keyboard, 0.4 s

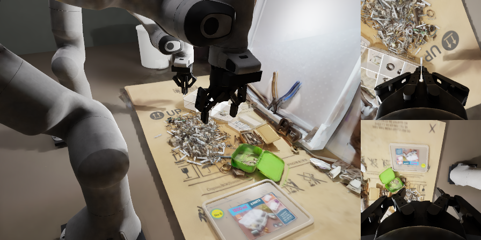R 108 345 570, -3 100 -1, -90 -3 -44, 85. L 23 529 1145, 2 100 1, -97 1 25, 4. Camera 647, 0 53 85, 100 0 0

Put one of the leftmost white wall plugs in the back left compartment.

L> d26 r3 w31 q17 x4
